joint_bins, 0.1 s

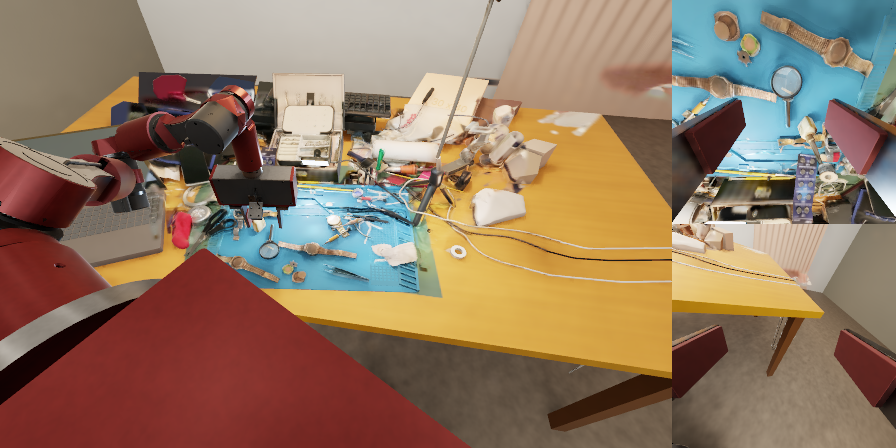R joints 74 -67 -79 -127 18 43 -8, 428 -425 89, 94 -1 -33, 9 -95 29, 92. L joints -119 -43 135 -140 -58 113 74, 376 455 110, 2 2 -100, -58 81 1, 66. Torso joints 502. Base. Head 37 49. Camera 81 35 656, 53 39 -75, 60 -80 0

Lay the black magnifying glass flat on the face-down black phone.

128 128 128 128 128 128 128 254 132 128 130 127 134 128 127 181 128 128 128 128 128 128
